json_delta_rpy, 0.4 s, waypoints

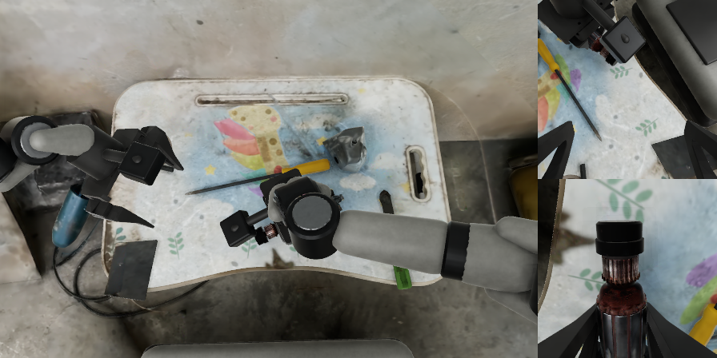R 374 -35 42, 2 -8 -100, 93 37 -1, 35. L 381 159 173, -27 -63 -73, -90 43 -4, 89. Camera 126 28 894, 35 -3 -94, -4 -100 2

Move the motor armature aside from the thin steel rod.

{"right": {"position": {"x": 2.7, "y": 7.3, "z": -8.2}, "rotation": {"roll": 0.2, "pitch": 0.1, "yaw": -6.1}, "grip": 0.00}, "left": {"position": {"x": 0.0, "y": -0.3, "z": 0.3}, "rotation": {"roll": 0.0, "pitch": 0.0, "yaw": -0.1}}}
